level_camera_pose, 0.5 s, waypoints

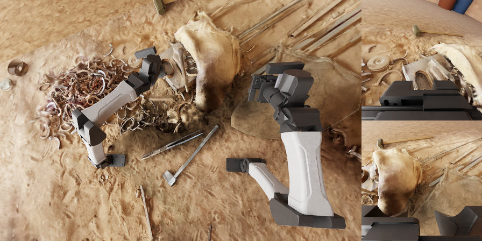R 261 584 205, 0 69 73, 100 -1 0, 74. L -171 688 385, 9 57 82, 98 -22 5, 11. Camera 794, -11 98 15, 99 11 0
R565646301500569573600499500074 L457672346509557582598478505011

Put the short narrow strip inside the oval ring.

L458669352496553585593472522000
